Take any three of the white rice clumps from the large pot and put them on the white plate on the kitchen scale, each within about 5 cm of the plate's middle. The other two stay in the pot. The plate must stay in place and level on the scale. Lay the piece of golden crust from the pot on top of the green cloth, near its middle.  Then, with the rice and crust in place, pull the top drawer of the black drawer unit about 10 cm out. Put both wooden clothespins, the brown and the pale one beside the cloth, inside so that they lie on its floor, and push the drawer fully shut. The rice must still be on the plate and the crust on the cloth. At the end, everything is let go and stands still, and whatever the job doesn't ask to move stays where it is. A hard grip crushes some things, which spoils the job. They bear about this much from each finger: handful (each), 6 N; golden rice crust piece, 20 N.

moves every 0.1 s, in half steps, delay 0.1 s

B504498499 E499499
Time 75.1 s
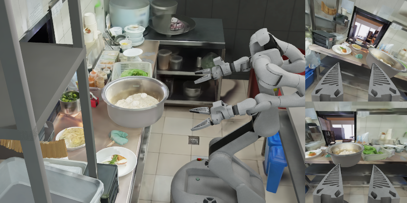C532 R570810820408538511512501599119e728768780 L552810693408537513500466594119e716768688 E500539

B509495500
B513493501
B516491501
B518489501
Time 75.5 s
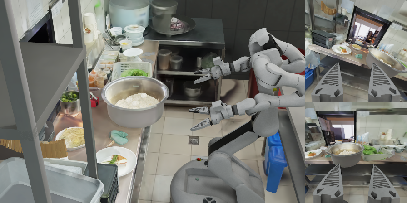C532 R569810821408538511512501599119e726768781 L550810694408537513500466594119e714768689 E500539

B519488501
B519488501
B519487501
B519487502
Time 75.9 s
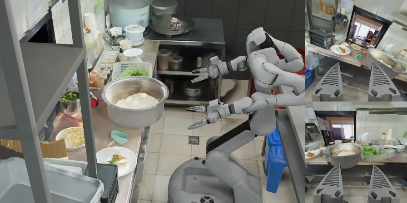C532 R565810824408538511512501599119e723768783 L547810696408537513500466594119e711768691 E500539

B519487502
B519488502
B519488501
B519488501
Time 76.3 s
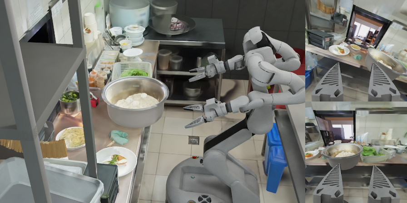C532 R561810827408538511512501599119e719768787 L543810699408537513499466594119e707768695 E500539

B519488501
B519488502
B518487502
B518487502
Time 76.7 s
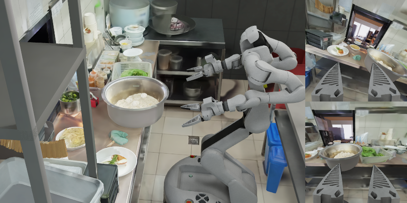C532 R557810829408538510512501599119e715768790 L539810702408537513499466594119e703768698 E500539

B518487502
B519487502
B519488501
B519488501
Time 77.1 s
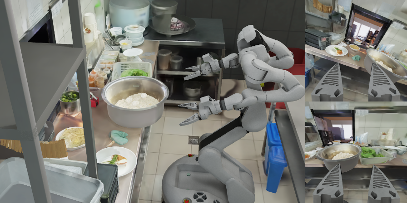C532 R553810832408538510511501599119e711768793 L536810705408537512499466594119e700768701 E500539

B519488501
B519488502
B519488502
B519487502
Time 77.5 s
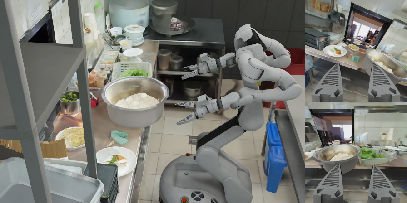C532 R549810835408538510511501599119e707768796 L532810708408537512499466594119e696768704 E500539

B519487501
B519487501
B519487502
B519488502
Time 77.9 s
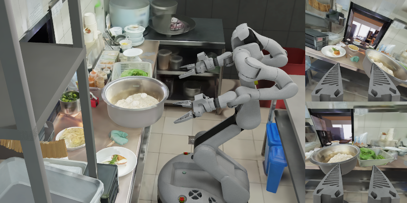C532 R545810838408538510511501599119e703768800 L528810711408537512498466594119e692768708 E500539

B518488502
B518488501
B518488501
B519488502
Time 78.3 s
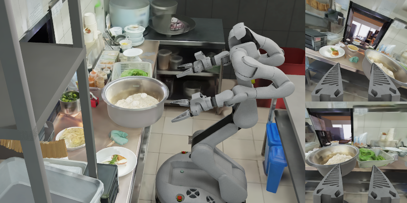C532 R540810841408538509511501599119e699768804 L524810714408537512498466594119e688768712 E500539

B519487502
B519487502
B519487501
B519487501
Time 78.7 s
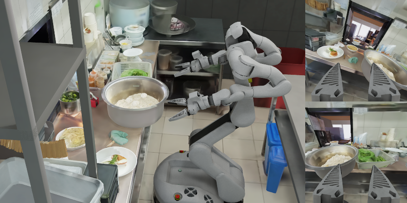C532 R537810844408538509510501599119e695768806 L521810716408537511498466594119e685768714 E500539

B519488501
B519488502
B519488502
B519488502
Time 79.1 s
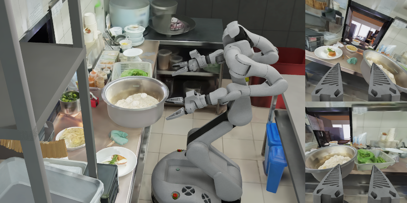C532 R533810847408538509510501599119e691768810 L517810719408537511498466594119e681768718 E500539

B519487502
B514490501
B510492500
B506495500
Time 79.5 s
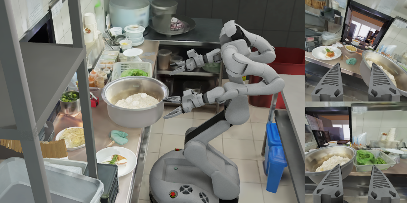C532 R529810850408538509510501600119e688768813 L513810722408537511497466594119e677768721 E500539

hold
hold
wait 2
R496498496500496500500
R489498493500494500500
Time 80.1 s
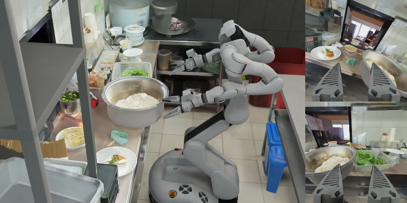C532 R528810850408538508509501600119e686769814 L513810723408537511497466594119e677768721 E500539

R476496487502486498493
R467494480502480498493
R452488471502472500488
R442488467502466498491
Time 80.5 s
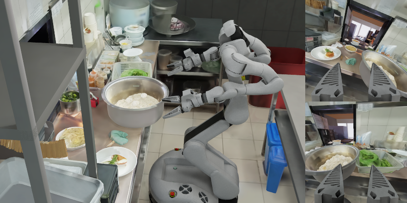C532 R523811847408540498498500600109e681779821 L513810723408537511497466594119e677768721 E500539

R435488465504464498487
R431484464504464500491e389588618
R431484466504462500486
R434488468504462498491
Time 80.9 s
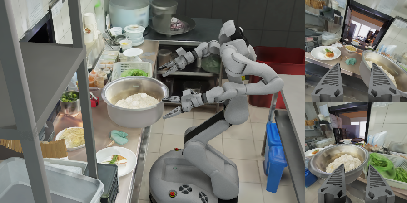C532 R512810839413543475473500596089e662797841 L513810723408537511497466594119e677768721 E500539

R434486470504464498487
R434484472506464499491
R434488470506464497481
R436492467506464497485
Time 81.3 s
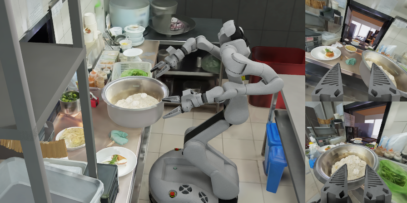C532 R499809832424546454448500586067e638803862 L513810723408537511497466594119e677768721 E500539

R434496474507470495495
R435498476509476495500
R435502478511482493500
R437510479513488490500
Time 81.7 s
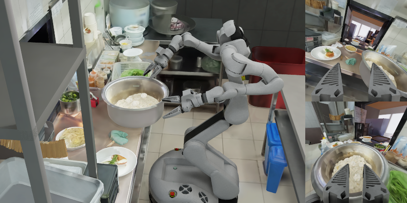C532 R487812825437553442432500573056e615798875 L513810723408537511497466594119e677768721 E500539

R435512481515490490500
R434514486517492490500
R432512486517494490500
R432510486517494492500
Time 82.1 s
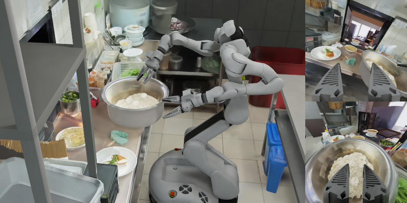C532 R476818819448564444426500568056e595792878 L513810723408537511497466594119e677768721 E500539

R434510484517494492500
R435510479515494490500
R441512477515492488500
R447514476517492488500e413446476
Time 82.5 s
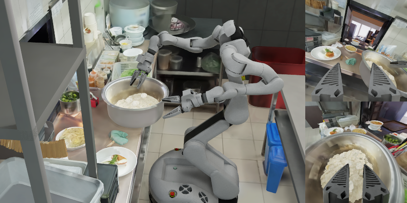C532 R465826814459577450422499563056e575784875 L513810723408537511497466594119e677768721 E500539

R462500484509496495500
R473498489506498499500
R486524486507496495500
R488526485507494495500
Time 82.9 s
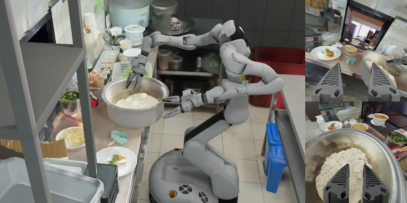C532 R460829812464581455421499561056e565778872 L513810723408537511497466594119e677768721 E500539

R487508489
R491508491502498500500
R497514490
R499514492502498498500
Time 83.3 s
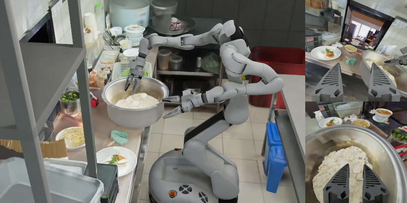C532 R458833810466583456420499560056e562777869 L513810723408537511497466594119e677768721 E500539

R497514494
R495510493
R497508494
R500508496e498494504
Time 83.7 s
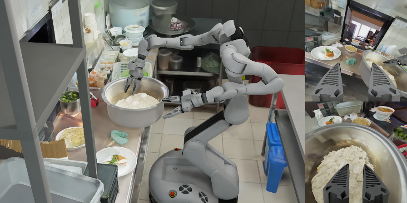C532 R458835809467584457420499560056e561777868 L513810723408537511497466594119e677768721 E500539

R500512496e498494504
R498506500
hold
R500502496
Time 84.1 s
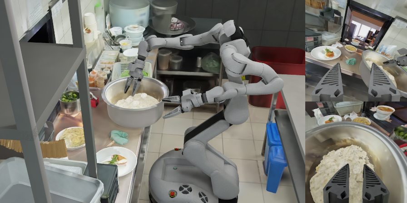C532 R457836809467584457420499560056e561777869 L513810723408537511497466594119e677768721 E500539

R502502496
R502502496
hold
hold
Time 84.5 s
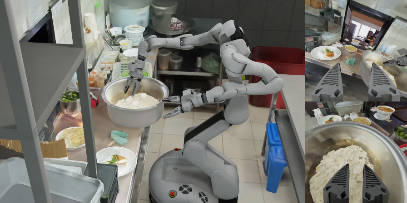C532 R457836809467584457420499559056e561777869 L513810723408537511497466594119e677768721 E500539

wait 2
R500506500
R500510500
R500512502
R500510502
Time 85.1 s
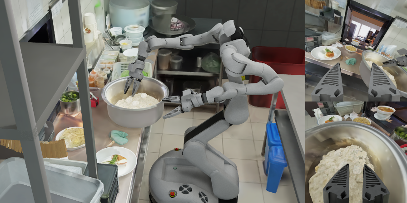C532 R457837809467584457419499559056e561777869 L513810723408537511497466594119e677768721 E500539

R500510502
R500512502
R500514502
R500512502
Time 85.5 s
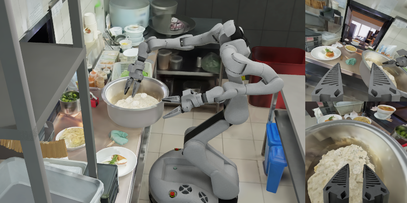C532 R457839809467584456419499559056e562778868 L513810723408537511497466594119e677768721 E500539

R500512504
R500514504
R500514504
R498512504
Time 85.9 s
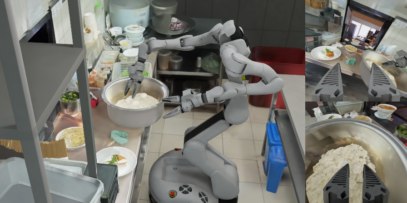C532 R457841809467584456419499559056e562778868 L513810723408537511497466594119e677768721 E500539

R498512504
R498512504
R500514504
R498510504
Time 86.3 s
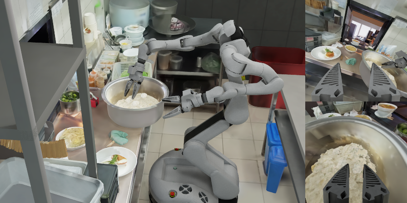C532 R457843809467584456419499559056e563779868 L513810723408537511497466594119e677768721 E500539

R498512504e498496502
R498512504
R497506506
R496504504
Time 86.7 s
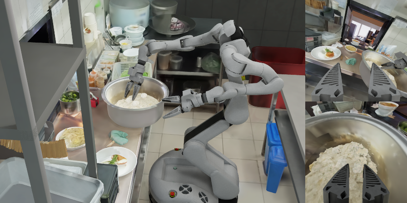C532 R457845810467584457419499559056e563779868 L513810723408537511497466594119e677768721 E500539

R498508502502500500482
R500512502502500500482
R498510502500500500494
R498508502
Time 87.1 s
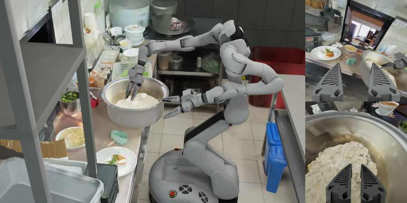C532 R457846810467584457419499559036e563779868 L513810723408537511497466594119e677768721 E500539

R500506502500500500495
R500504502500500500494
R500504502
hold
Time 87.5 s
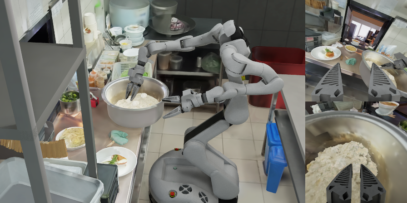C532 R457847810467584456419499559031e563780868 L513810723408537511497466594119e677768721 E500539

hold
hold
R498502502
R498504502
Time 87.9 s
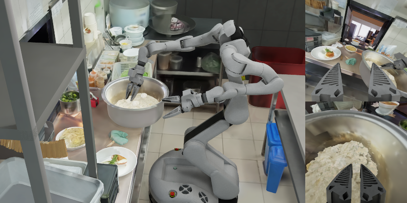C532 R457848810467584457419499559031e563780868 L513810723408537511497466594119e677768721 E500539

R500504500
R500504500
R500500500
R500500500
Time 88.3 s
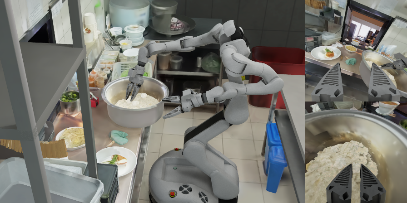C532 R457848810467584457419499559031e563780868 L513810723408537511497466594119e677768721 E500539

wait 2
R500488500
R500478500
R500452502
R498430500
R496408500
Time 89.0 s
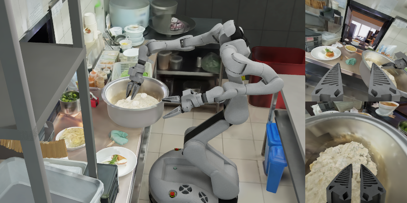C532 R458843810468584457419499559031e563778869 L513810723408537511497466594119e677768721 E500539

R496396500
R494430501
R496470500
R502492500
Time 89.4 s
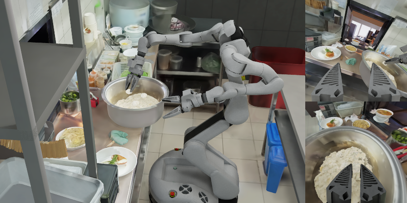C532 R457829810467584457419498559031e559773871 L513810723408537511497466594119e677768721 E500539

R500492500
R500492500
R500494498
hold
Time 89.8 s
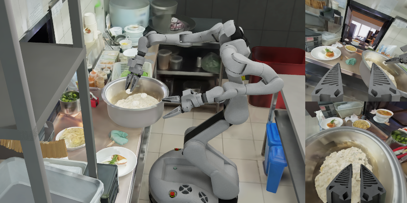C532 R457829810467584457419499559031e559772871 L513810723408537511497466594119e677768721 E500539

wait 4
R501496508
R502492514
R500484532500504502500
R499478542498508502500
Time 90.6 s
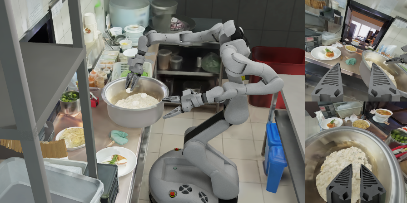C532 R457826813467584457420499560031e560771873 L513810723408537511497466594119e677768721 E500539

R503480558500510500500
R504480566500508500500
R504476568500508502500
R502474566500510502500
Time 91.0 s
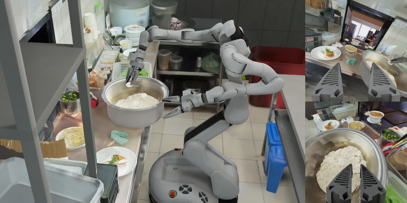C532 R457822823464583458423499564031e563770878 L513810723408537511497466594119e677768721 E500539

R504476564498510502500
R504478566498508502500
R506482568500508500500e522478534
R502476566500510502500e522476532
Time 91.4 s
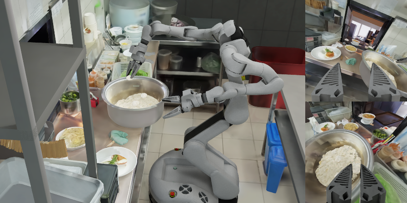C532 R458816836460582459428499569031e567767884 L513810723408537511497466594119e677768721 E500539

R497478575500512504500
R498482571500514504500
R500496572500516502500
R502504572498518502500
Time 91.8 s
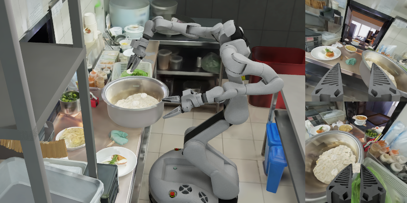C532 R457811850455581462434498575031e572764889 L513810723408537511497466594119e677768721 E500539

R505510576498520502500
R507516576498520502500
R507516574498520500500
R507516574498520500500
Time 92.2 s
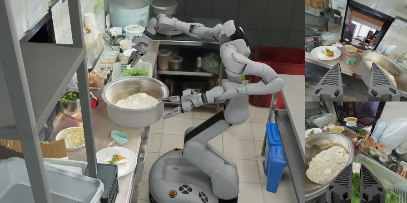C532 R457810865447578467445498584031e577765892 L513810723408537511497466594119e677768722 E500539

R507512574498522502500
R507516576498522502500
R508520572498520500500e528498515
R506516572498520500500e526494515
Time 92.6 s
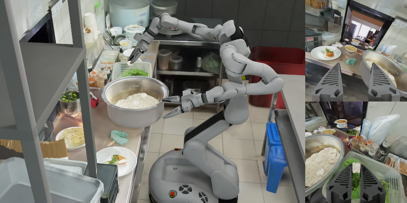C532 R457810879441576474459499591031e582767894 L513810723408537511497466594119e677768722 E500539

R499506581502522502500
R497506577500522502500
R496512571500522500500
R494514571500522500500
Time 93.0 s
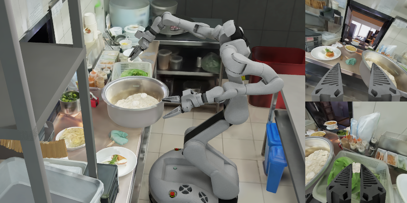C532 R457810897436575485475499597031e585767895 L513810723408537511497466594119e677768722 E500539

R492512567500522500500
R492510569500522500500
R492508567500522500500e496494500
R490504572500522502500e494492503
